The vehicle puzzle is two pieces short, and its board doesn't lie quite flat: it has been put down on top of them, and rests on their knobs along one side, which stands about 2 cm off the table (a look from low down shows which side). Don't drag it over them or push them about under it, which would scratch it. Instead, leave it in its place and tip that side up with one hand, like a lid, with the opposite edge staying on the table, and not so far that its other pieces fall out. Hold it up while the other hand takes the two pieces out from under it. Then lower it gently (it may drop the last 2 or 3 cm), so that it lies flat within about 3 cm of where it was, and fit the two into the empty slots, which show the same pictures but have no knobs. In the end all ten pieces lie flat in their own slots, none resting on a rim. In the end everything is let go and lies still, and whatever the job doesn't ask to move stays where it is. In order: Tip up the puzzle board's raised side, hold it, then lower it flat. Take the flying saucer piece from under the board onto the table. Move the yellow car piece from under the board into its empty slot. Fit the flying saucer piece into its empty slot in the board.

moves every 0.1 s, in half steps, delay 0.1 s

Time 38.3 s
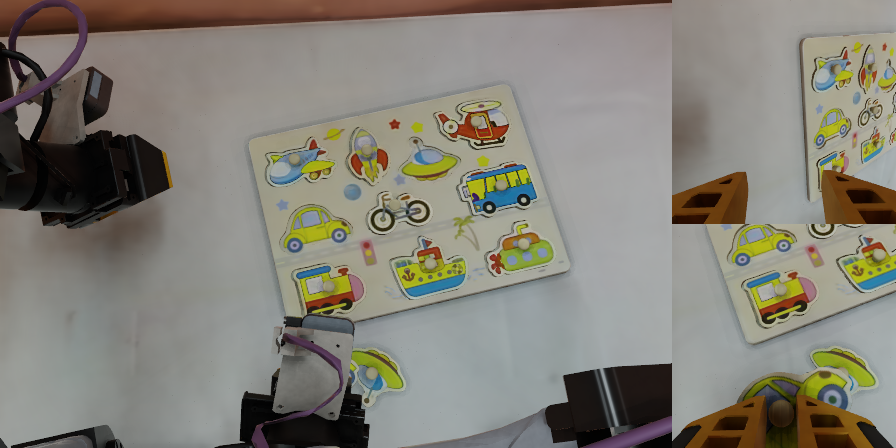C572 R497684273508577564599500488011 L457679315553582524582444511033

L496482502510500501500
L496482502510500501500
L498484502508500501500
L500490502
hold
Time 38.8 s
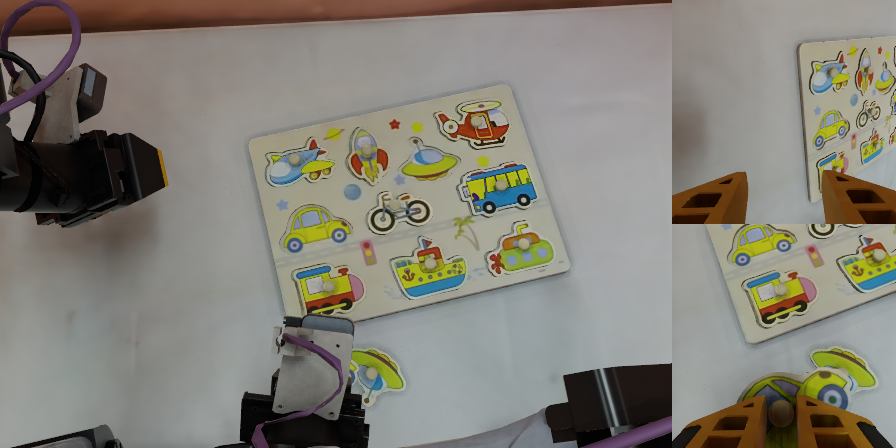C572 R497684273508577564599500488011 L456677316552581527583444509033

hold
hold
R500504520498508500500 L488476501503500508500
R500508544498516500500 L476452502507498517500
R500512568498524500500 L462428503512498525500
R497514580500528502500 L456420500512496531500
